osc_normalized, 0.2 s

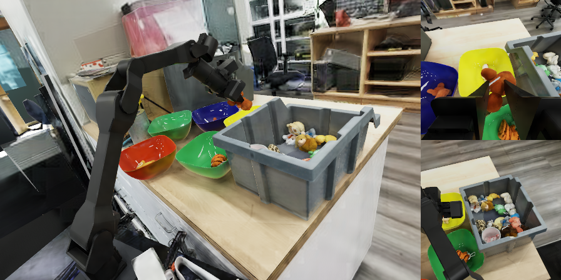R 560 -101 184, 51 -38 -77, -57 -82 3, 22. Camera -89 -425 433, 71 53 -46, 48 -85 -23

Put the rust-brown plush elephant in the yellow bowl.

[0.061, 0.094, -0.170, 0.033, 0.048, 0.021, 0.61]
